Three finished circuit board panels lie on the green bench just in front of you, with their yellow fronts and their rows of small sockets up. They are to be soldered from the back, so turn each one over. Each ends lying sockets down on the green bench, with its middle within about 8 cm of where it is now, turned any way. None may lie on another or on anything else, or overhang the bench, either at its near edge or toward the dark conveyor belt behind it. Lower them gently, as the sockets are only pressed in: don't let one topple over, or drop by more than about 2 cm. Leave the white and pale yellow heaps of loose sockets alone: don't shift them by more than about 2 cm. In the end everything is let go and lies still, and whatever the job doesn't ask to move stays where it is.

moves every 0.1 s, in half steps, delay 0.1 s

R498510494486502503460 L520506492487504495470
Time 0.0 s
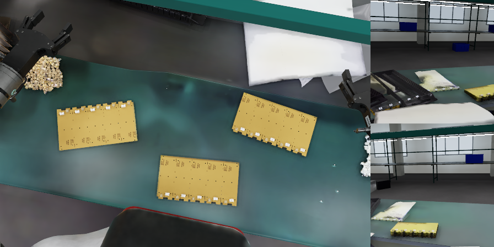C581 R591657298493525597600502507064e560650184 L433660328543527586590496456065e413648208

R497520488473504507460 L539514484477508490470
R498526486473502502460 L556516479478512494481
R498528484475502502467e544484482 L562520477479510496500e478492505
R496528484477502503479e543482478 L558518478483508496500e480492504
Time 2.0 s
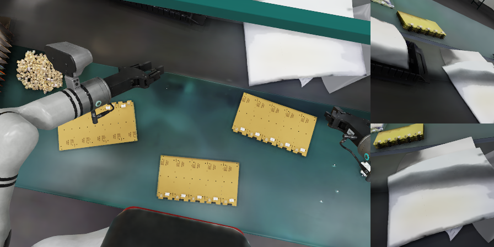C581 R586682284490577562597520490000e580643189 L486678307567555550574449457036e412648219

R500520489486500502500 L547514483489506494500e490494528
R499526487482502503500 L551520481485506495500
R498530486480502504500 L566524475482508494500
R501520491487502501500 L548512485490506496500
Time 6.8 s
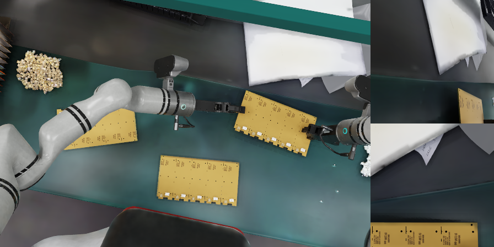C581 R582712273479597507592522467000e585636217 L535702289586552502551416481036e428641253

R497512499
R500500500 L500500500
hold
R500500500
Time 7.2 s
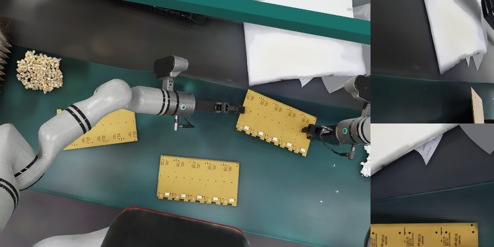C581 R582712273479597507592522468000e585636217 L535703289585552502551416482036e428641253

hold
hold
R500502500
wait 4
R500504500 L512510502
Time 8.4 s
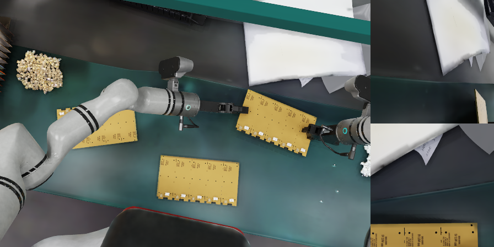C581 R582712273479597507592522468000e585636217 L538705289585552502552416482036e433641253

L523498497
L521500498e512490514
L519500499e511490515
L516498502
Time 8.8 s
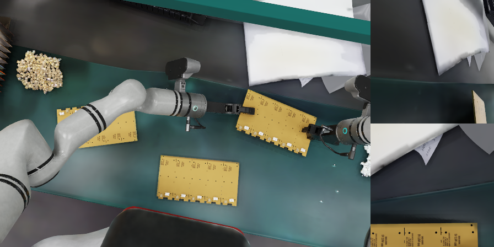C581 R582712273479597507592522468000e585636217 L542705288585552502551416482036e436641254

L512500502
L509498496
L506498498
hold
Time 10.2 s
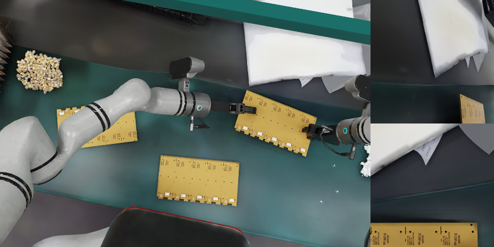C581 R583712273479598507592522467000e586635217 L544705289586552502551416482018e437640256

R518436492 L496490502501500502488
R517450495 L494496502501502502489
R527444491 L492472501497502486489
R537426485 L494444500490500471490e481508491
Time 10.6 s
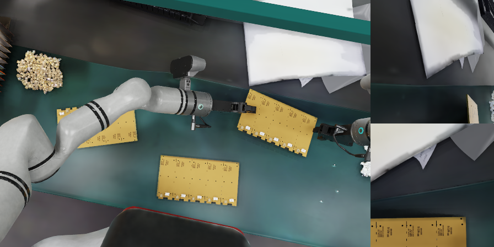C581 R586701271479598507592522467000e589632217 L545701289587549501549415482010e435639256

R542426487 L491424495505504481492e454496504
R532440489 L488414496524512496500
R517460495 L482418499533514502500
R507476501 L481430501531510502500
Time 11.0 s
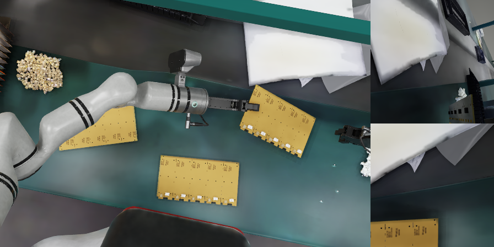C581 R593689268479598507592522467000e595627216 L544685287592540499538412473002e428638258

R499484503 L484442498524508501500
R499490503e512488493 L483440496524510501498
R497496503e513488490 L484436493527510502498
R500498500 L486438493524510501498
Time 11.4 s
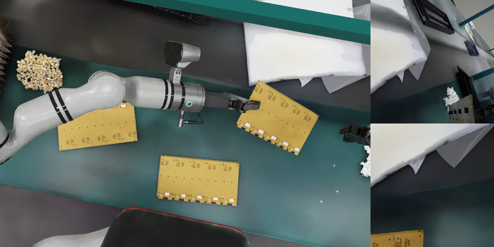C581 R594686269479598507592522467000e596624216 L542672285592540500535418455002e419631262

L489468500555522501498
L493494503584536500498
L497500499591540500498e503522481
L498502496587538501498
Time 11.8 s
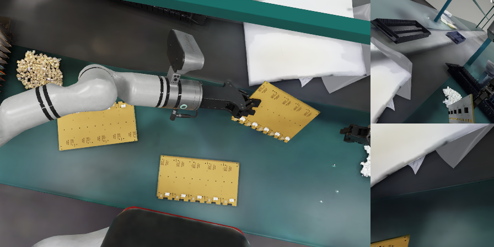C581 R594686269479598507592522467000e597624216 L540666285592540500522450416002e416628264

L500502496589540500498
Re510492492 L501500497587540501498
Re510490492 L499500498587538501498
L499500498589540500498
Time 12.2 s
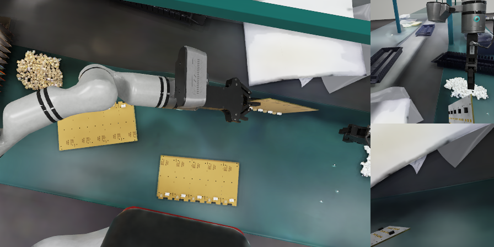C581 R593686269479597507592522467000e598623215 L540666285591541500493516402002e417630262

L498500496588540498498e505516485
L499500498588538498498e505516485
L499502498587538501498
L501500497589540500498
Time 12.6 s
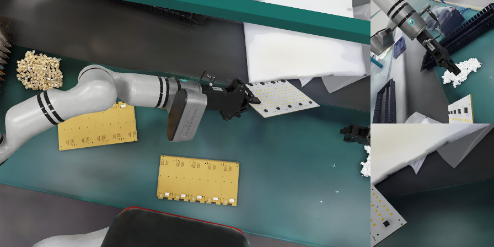C581 R594686269479597507592522467000e598623215 L540666285592540500468574440002e417633260

L490524487554532500498
L481552475517524499498
L482548477502516499498
Re508492493 L486544476501516497498
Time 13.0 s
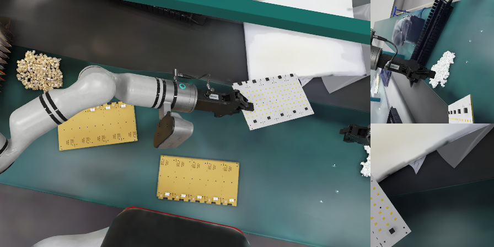C581 R594686269479597507592522467000e599622215 L537672283591541494459589479002e419635258

Re508492493 L484550476507522497498
L487544479504518498498
L495532483501514497498
L497530486504514498498
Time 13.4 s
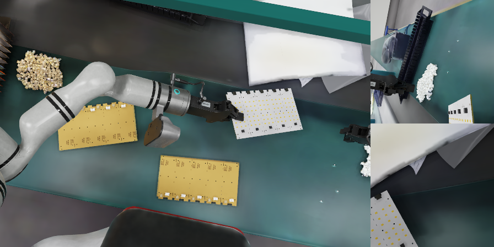C581 R594686269479597507592522467000e599621214 L534682279590541485458590489002e423638256

L495528487504512498498
L498518490503510497498
L499516492501508497498
L501508493
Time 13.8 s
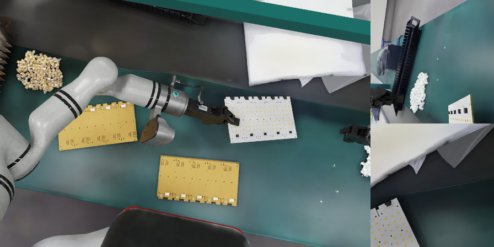C581 R594686269479597507592522467000e599621214 L533688278589541479458591495002e427638257

L501506493500508500498
L500508496500510500498
L503508497497510499498
L503508492497510499498
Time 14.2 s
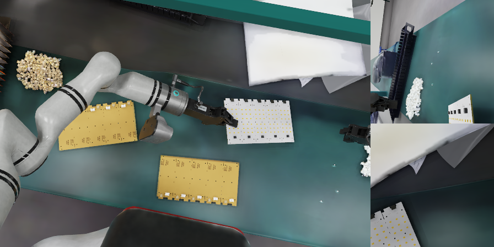C581 R594686269479597507592522467000e600621214 L532691277588541475457590498002e431637259

L503506492499510498498
L505500496499506498498
L506496498
L503496497
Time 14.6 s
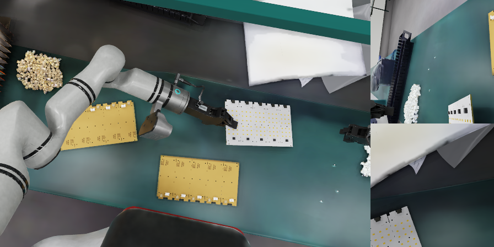C581 R594686269479597507592522467000e600621214 L532693277586541470458591500002e437635261

L501496497
L501496497
hold
hold
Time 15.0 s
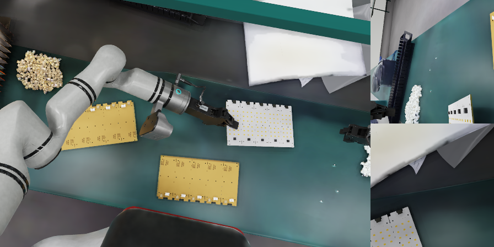C581 R594686269479597507592522467000e600621214 L533692276587540470458591500002e438635262

hold
L498508501500500500520
L497518503500500500520
L501534502500500504516
L504540498499500507500
L505544496499502513500
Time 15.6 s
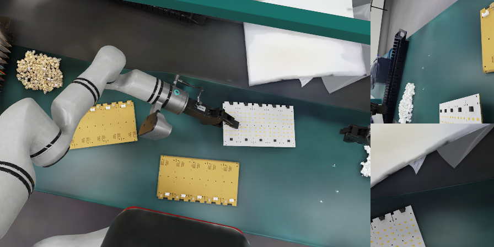C581 R594686269479597507592522467000e600621214 L531698277586542471456590499021e442633262

L507542495499502518500
L506534498501502523500
L501530497500502530500
L494516500502502536500
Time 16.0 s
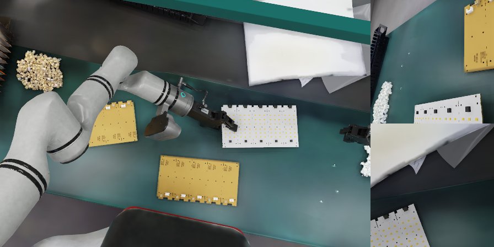C581 R594686269479597507592522467000e600621214 L532706277579554469443582498021e450629264

L487506499505502539500
R482506492500496500500 L460508508509500527500e675394480
R465510484500492500500 L446508511507500517500e718380473
R444518475501492502500 L455490516505494507500e755382453
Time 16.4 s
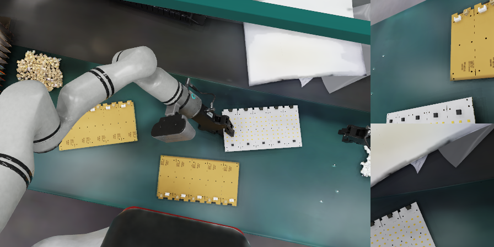C581 R592686268479598507592522469000e599622213 L528708274564569468427568500021e442625269

R434520471501492502500 L457480517506490500500e772400430
R444518473498492501500e493518477 L449488528507484501500e773426412
R446518474498494501500e494516481 L442488522506484500500e789452392
R442518474500494500500 L451480496507492495500e811472383
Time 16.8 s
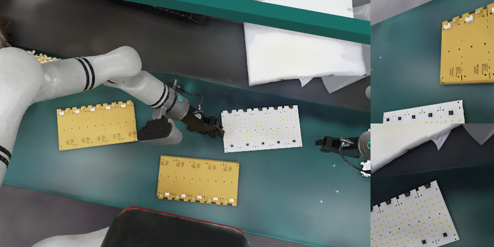C581 R580690263479598506594522473000e597627209 L522705274566569472428569500021e435611277

R436520470501494502500 L446486485506494493500e835478384
R438522471500494500500 L444488484508494493500e859480389
R438524471500494500500 L439490478506492493500e880482398
R437522472500494500500 L438490476505492496500e901484413
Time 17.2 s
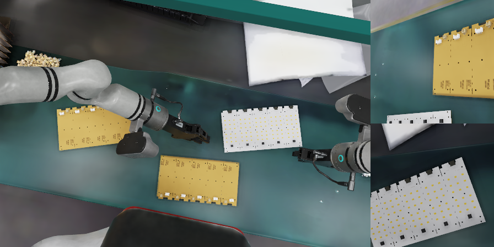C581 R568694257478597505595523477000e593632205 L512701268571566476432573502021e421607277

R439522473500494500500 L437494474505492496500e919488430
R437522474500494500500 L438496471506494493500e933496448
R437522474500494500500 L438496471504492494500e943504467
R437524474502494499500e478520488 L440498469502492495500e953512491
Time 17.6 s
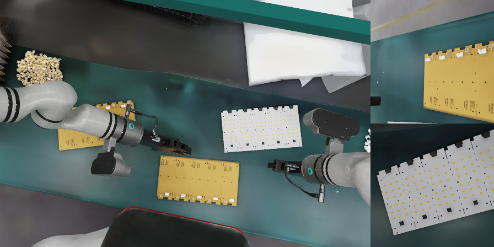C581 R555698251478597504596523481000e588638202 L501699261575563481436577503021e406606271

R438526476502494499500e476520488 L440502464504492494500e959524512
R441524479502494499500 L444502464504492494500e964534534
R465514488 L464502480499494498500e984530558
R471512492500498500500 L471504482501496497500e989540580
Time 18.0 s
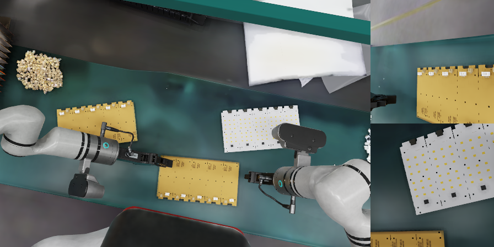C581 R543703245478597503596523486000e583642200 L490699254579560486440580503021e394607262

R470516491500498500500 L471504477505498496500e983550591
R465516488503496501500 L470508474501496497500e978556600
R475514493502496499500 L475506482501496497500e980560616
R481512495 L481504484501496497500e979562630
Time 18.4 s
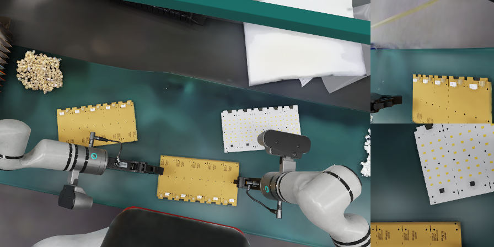C581 R537706243477597502597523488000e580644198 L485700250580558488442581504021e389608257

R489506500 L488502492e986558640
R492506501 L494504496501498497500e985564649
R494510500502498499500 L498506494503500497500e979568651
R491512499 L497510493503498497500e974572653
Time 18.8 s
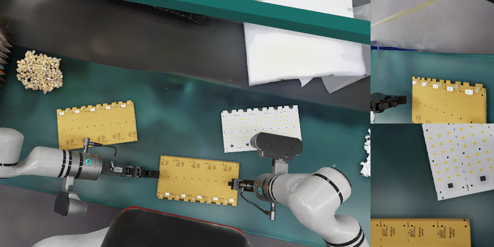C581 R534707242477597502597523489000e578645198 L483701248582557490443582504021e387609253

R493512499500498500500 L500508489502498495500e968574656
R491512499500496500500 L498510490503496497500e964576660
R494510500 L499508492e959572666
R498504501 L498504496e963566675
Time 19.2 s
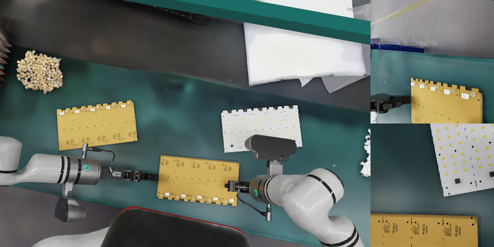C581 R533710241477597501597523492000e578645197 L483702246583555493445584505021e386612250

Le965562679
Le966562681
R502500504 Le966562681
R502500504 Le966562681
Le966562681
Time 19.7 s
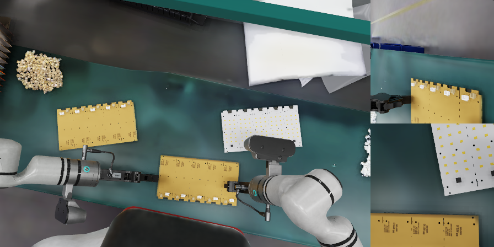C581 R533710241477597501597523492000e577645197 L483702246583555493445584504021e386613250

Le966562681
Le966562681
R500506504 L503504501499500498514
R500512506 L503506503499502498514
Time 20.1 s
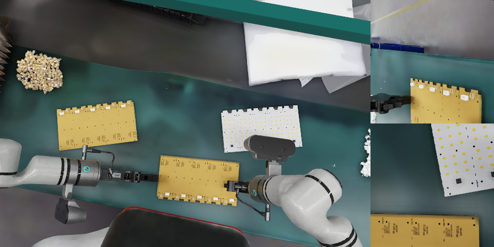C581 R533710241477597502597523492000e577645197 L482703246583555493445584504023e386613250

R502510506 L506502500499502498509
R501508502 L507502501e497510488
R501508502 L508504503e497512486
R500508500 L504508500
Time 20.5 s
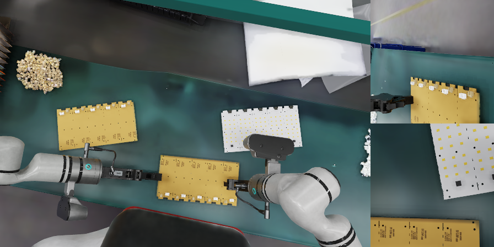C581 R533712242477597502597523492000e577645197 L483704247584554493446584504034e386614249

R500508500 L504506500
R500508500 L503504501
R500500500 L500500500
L500500500
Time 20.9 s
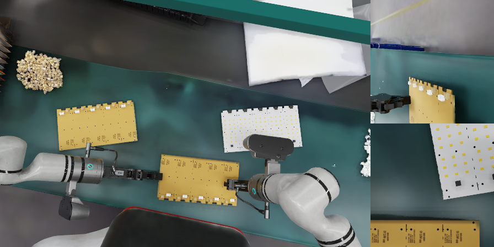C581 R533712242477597502597523492000e577645197 L484705247584554493446584505034e386616248

R500498500
R502498499
hold
hold
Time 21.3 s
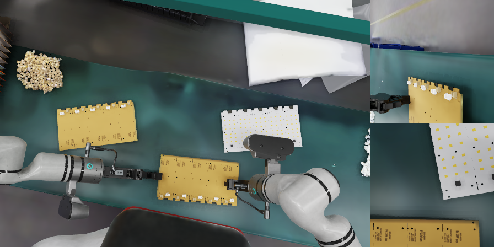C581 R533712242477597502597523492000e577645197 L483705247584554493446584505034e386616248

R502502499
hold
hold
hold
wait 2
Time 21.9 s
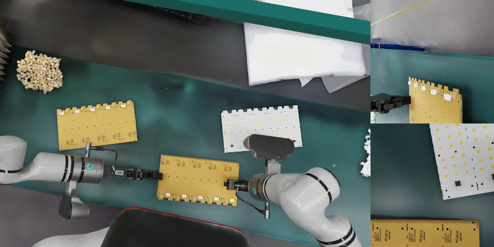C581 R533712242477597502597523492000e577645197 L484705247584554492446584505034e387616249

L513502499
R500502500 L523504497
L521502498
L517500499
L516500502e499512487
